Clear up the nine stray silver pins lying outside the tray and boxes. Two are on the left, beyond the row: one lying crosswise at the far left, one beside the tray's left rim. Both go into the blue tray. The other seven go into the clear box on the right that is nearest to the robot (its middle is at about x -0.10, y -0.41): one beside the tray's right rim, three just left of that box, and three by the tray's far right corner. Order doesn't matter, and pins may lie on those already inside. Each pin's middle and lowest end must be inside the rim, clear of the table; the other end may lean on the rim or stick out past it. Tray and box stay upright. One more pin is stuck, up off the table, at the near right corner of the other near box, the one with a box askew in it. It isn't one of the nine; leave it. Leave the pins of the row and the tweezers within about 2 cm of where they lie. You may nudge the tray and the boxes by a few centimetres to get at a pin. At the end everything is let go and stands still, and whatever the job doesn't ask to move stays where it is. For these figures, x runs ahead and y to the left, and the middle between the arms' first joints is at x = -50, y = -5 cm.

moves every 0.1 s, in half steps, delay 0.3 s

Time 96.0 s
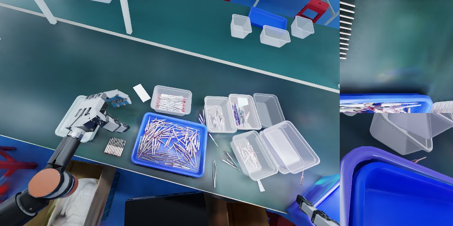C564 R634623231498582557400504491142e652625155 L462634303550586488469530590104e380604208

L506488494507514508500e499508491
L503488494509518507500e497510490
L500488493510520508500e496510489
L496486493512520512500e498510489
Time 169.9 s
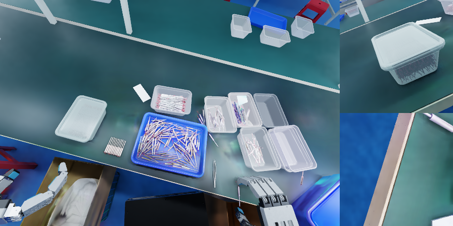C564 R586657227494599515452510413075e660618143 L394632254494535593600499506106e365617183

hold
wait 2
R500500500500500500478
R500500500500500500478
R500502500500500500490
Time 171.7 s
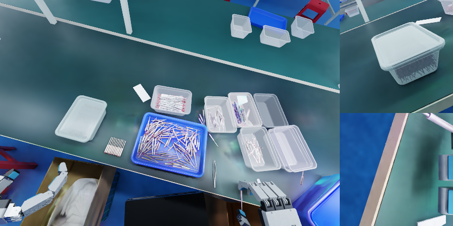C564 R578647224495599516452511413048e656618141 L394632254494535593600499506106e365617183

hold
R499496503e500500500
R494490513504498500500e497502502
R488482526509494499500e494506506
R485474537511492498500e492508510
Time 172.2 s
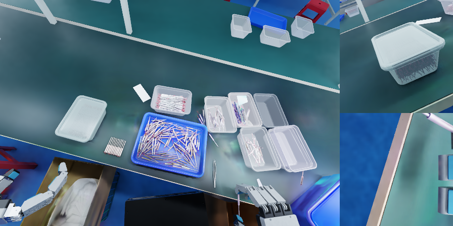C564 R576645224494599516452511413048e651619139 L394632254494535593600499506106e365617183

R482464548514492496500e488512514
R480456556518490494500e482514517
R477452560519488493500e481516518
R479448563520488491500e478516522
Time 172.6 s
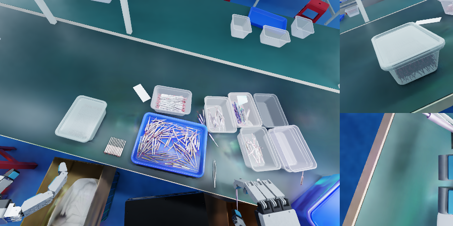C564 R572638232495597525459520411048e649621141 L394632254494535593600499506106e365617183

R483446566522490487500e476518526
R487448568520490483500e474518527
R491450568519490482500e472518528
R498452567520490479500e472516528
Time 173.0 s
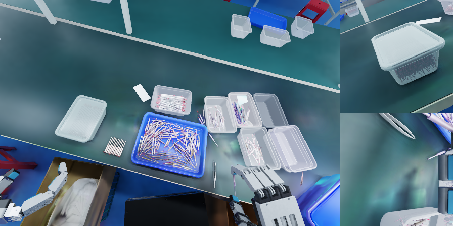C564 R568629244499593537468535412048e645623145 L394632254494535593600499506106e365617183

R504460565518492475500e471516529
R510468564514496473500e470516532
R518474561510498473500e470514532
R525482557505498474500e469512530
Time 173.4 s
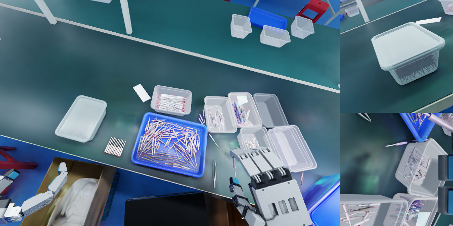C564 R566620258511586550483551416048e640627151 L394632254494535593600499506106e365617183

R533490555504500472500e469510530
R537496550501502474500e471510529
R542502547497504476500e470508527
R543506542496506477500e471506526
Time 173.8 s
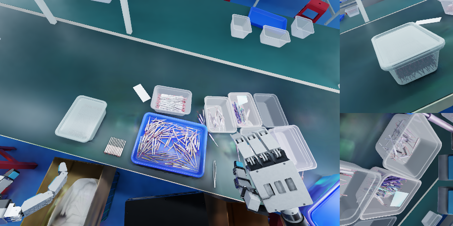C564 R571617270528579555496558418048e633630158 L394632254494535593600499506106e365617183

R542512536493506481500e474504522
R542514528493506483500e477504520
R538514521492504486500e481502518
R535514516493504488500e481502516
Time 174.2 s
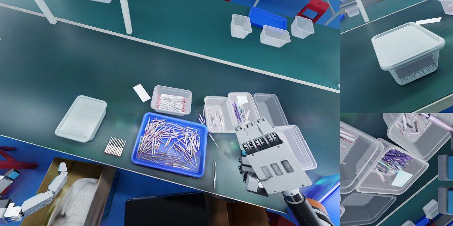C564 R581619279545574550504554416048e627631163 L394632254494535593600499506106e365617183

R528512511492504491500e485502514
R518510508494502494500e488500512
R512504505498502497500e494500506
R505502501e497500502
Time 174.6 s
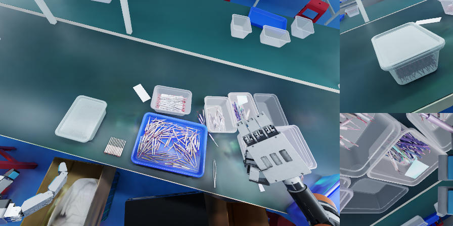C564 R588622282552573544506548413048e624631166 L394632254494535593600499506106e365617183

hold
hold
hold
hold
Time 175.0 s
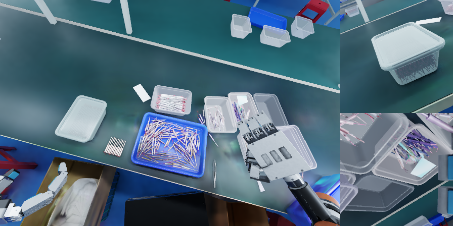C564 R589623283553573543506548412048e622632167 L394632254494535593600499506106e365617183

R513512499495502499500e496500500
R546546496479508501500e489500502
R578580486464514503500e482500501
R592598471457518502500e479500501
R582590461459518506500e482500501
R553560468471512506500e487500501
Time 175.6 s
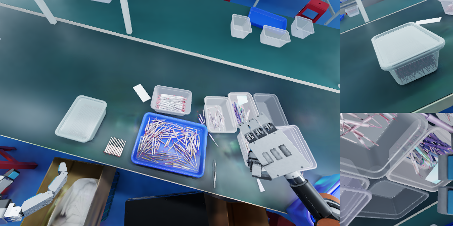C564 R600635280555580524499529404048e620632167 L394632254494535593600499506106e365617183

R521522488489506502500e494500501
hold
hold
hold
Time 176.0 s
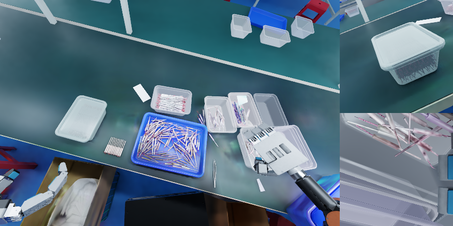C564 R610646275554584506491513401048e618632167 L394632254494535593600499506106e365617183

hold
R500500500500500500521
R500500500500500500521
R500500500500500500508e523502500
Re523502500
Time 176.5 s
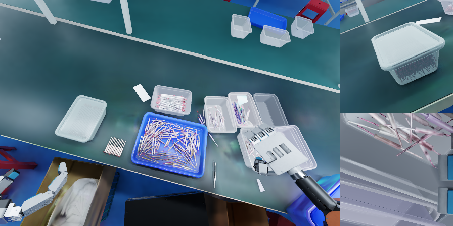C564 R610646275554584506491513401059e619632167 L394632254494535593600499506106e365617183

hold
hold
hold
hold
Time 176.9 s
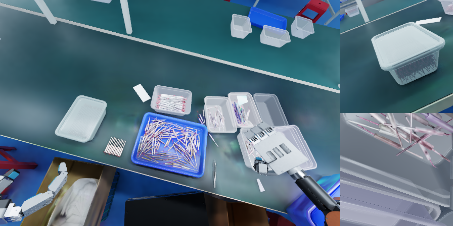C564 R610646275554584506492513401062e620632167 L394632254494535593600499506106e365617183

hold
hold
hold
R488486507506498499500e502500499
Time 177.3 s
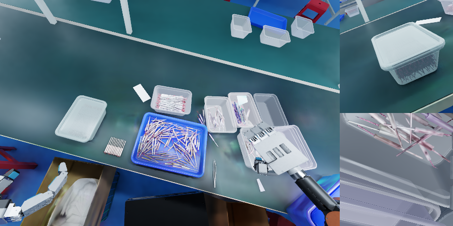C564 R609646275554584506491513401062e620632167 L394632254494535593600499506106e365617183

R458452527523490496500e504500500
R425418538538482494500e507498500
R409404531543480498500e509498499
R413410519539484500500e509498499
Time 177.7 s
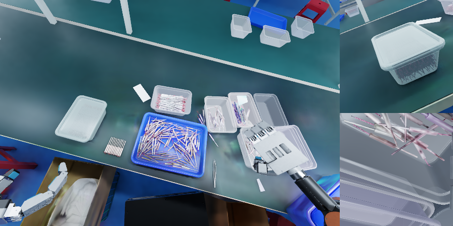C564 R603638279556581520497526403062e621632167 L394632254494535593600499506106e365617183

R443442506525490499500e504498500
R477480500509496499500e502500499
R496498500
hold
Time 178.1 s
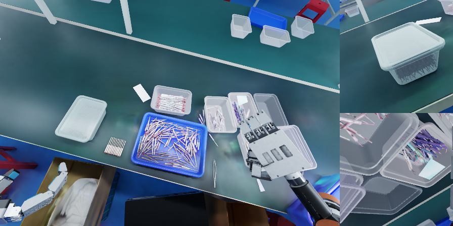C564 R589623283553573543506547412063e622632167 L394632254494535593600499506106e365617183

hold
hold
R497500499e500500500
R489494497501498502500e499500498
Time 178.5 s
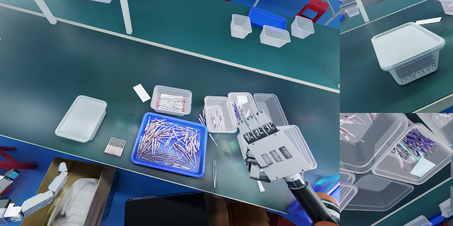C564 R589622283553573543506548412063e622632167 L394632254494535593600499506106e365617183

R481488495503494505500e498500497
R473482493505492509500e498500497
R464480491506490510500e498498497
R459474489504490511500e495498496
R455472487505490516500e495498496
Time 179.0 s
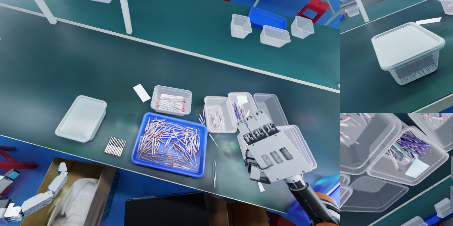C564 R585620282549573547508550414063e622631167 L394632254494535593600499506106e365617183

R455466487507490517500e496498493
R456470484506490518500e496498493
R459468485505490520500e496498493
R460474484502490522500e495498491
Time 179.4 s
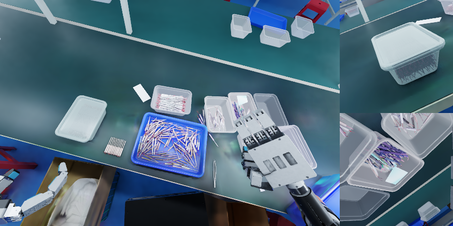C564 R576613280537576554508555417063e621631166 L394632254494535593600499506106e365617183

R466478485499492522500e493498492
R470484488496496521500e493496492
R473490490494498522500e493496492
R473500490492496521500e494496490
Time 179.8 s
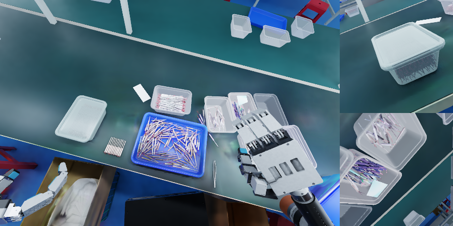C564 R567607276520579557504558419063e620630164 L394632254494535593600499506106e365617183

R473510490487496522500e492496491
R476518491485498518500e494496490
R476530491481500516500e497496490
R475538489480498514500e497496490
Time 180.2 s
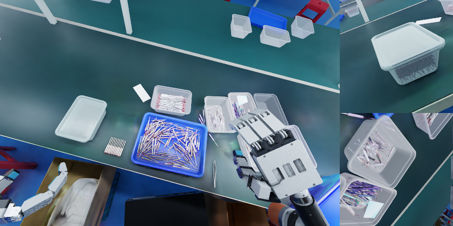C564 R563607275508585553497553415063e619630162 L394632254494535593600499506106e365617183

R473544486478496511500e493496488
R473550486477498509500e494496490
R474552483479498503500e493494488
R468552477479494503500e494494490
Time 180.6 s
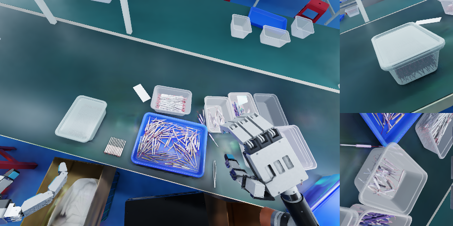C564 R557615272497592539494539408063e619629161 L394632254494535593600499506106e365617183

R466552474476492503500e488494488
R463552469478490502500e468490477
R460550463477492504500e474490480
R466538469481494504500e490496492
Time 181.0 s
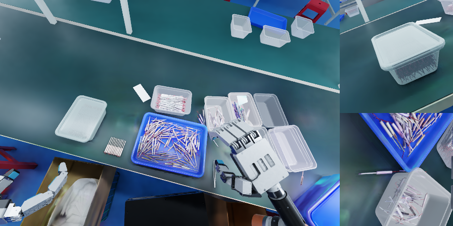C564 R552627268495597524496524403063e619629160 L394632254494535593600499506106e365617183

R479530480488494500500e496498498
R484520484491496501500e498498497
R489510490e499500498
R497504495e502500499
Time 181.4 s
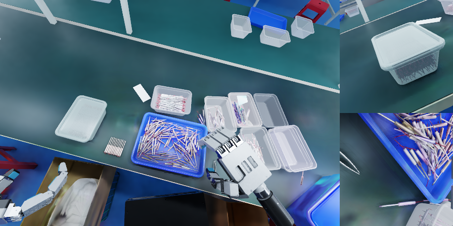C564 R546635263493599512500512401063e616628158 L394632254494535593600499506106e365617183

hold
hold
hold
hold
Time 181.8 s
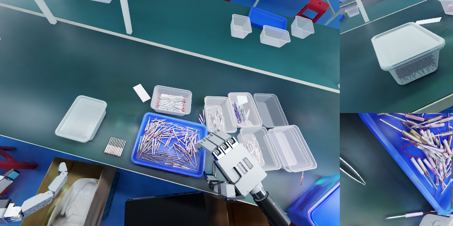C564 R545636262493599510500510401063e616628158 L394632254494535593600499506106e365617183

R500514504490502506540
R501528509480504514540
R502534508486504511540
R501536506490504506528e502502503
R511528507493502504515e517506509
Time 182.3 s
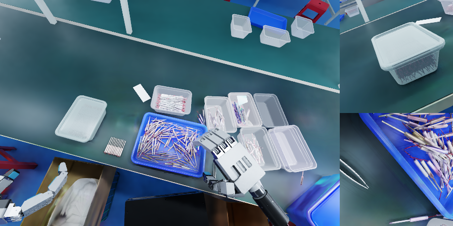C564 R545640263487599502498502400107e616628158 L394632254494535593600499506106e365617183

R525522511
R524510509
R524502509
R529500510
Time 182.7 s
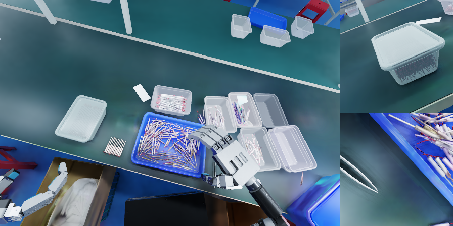C564 R547645264484599499497498400127e618629160 L394632254494535593600499506106e365617183

R533500513
R536500514
R536500514
R527502510
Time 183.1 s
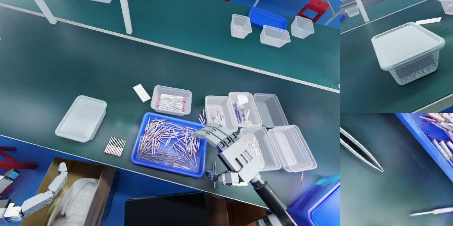C564 R554645267484599498497498400128e625630162 L394632254494535593600499506106e365617183

R517500506
R509500504e518502510
Re511500507
R489498497
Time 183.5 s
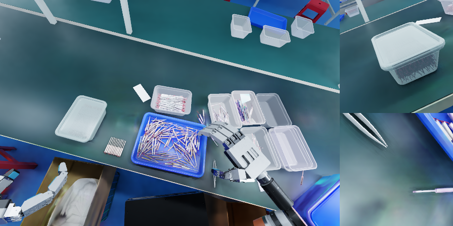C564 R559645268484599498497498400128e630631164 L394632254494535593600499506106e365617183

R476492491
R478486474
R484484458504500502500
R493492472
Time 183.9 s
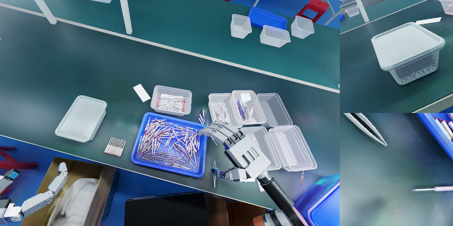C564 R556644267484599499497498400128e629630163 L394632254494535593600499506106e365617183

R499500491
hold
hold
hold
